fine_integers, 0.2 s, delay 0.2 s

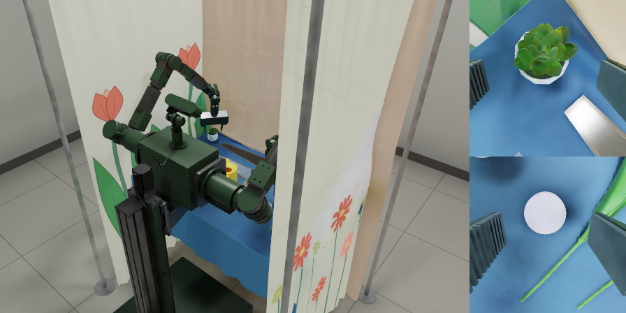R 349 -185 71, 1 0 -100, 82 -58 1, 63. L 607 392 89, 30 36 -88, 77 -64 0, 86. Camera -865 -1010 1289, 63 53 -56, 64 -76 0
34853,-18467,7059,27868,14432,178,6300,60703,39197,8914,-25945,-12132,-6480,8581

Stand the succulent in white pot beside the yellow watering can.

34868,-18483,7030,27869,14427,179,6234,61226,39798,6508,-25933,-12059,-6531,8572
